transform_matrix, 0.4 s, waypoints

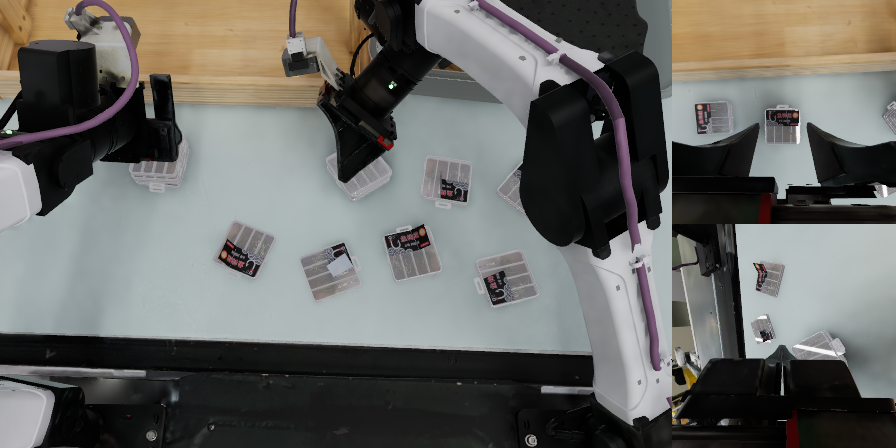R 319 0 78, -42 63 -65, 83 -2 -56, 0. L 369 256 85, 72 -8 -69, -8 -100 4, 74. Camera 0 -1 708, 36 1 -93, 1 -100 -1
right matrix: 0.372 0.827 -0.423 0.319 0.773 -0.023 0.634 0.000 0.514 -0.562 -0.647 0.078; gripper: 0.000
left matrix: 0.695 -0.075 0.715 0.369 -0.024 -0.996 -0.082 0.256 0.719 0.039 -0.694 0.085; gripper: 0.074

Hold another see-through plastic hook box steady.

right matrix: 0.370 0.831 -0.415 0.319 0.771 -0.026 0.636 0.001 0.518 -0.556 -0.650 0.081
left matrix: 0.644 -0.096 0.759 0.325 -0.043 -0.995 -0.090 0.226 0.764 0.025 -0.645 0.103; gripper: 0.000
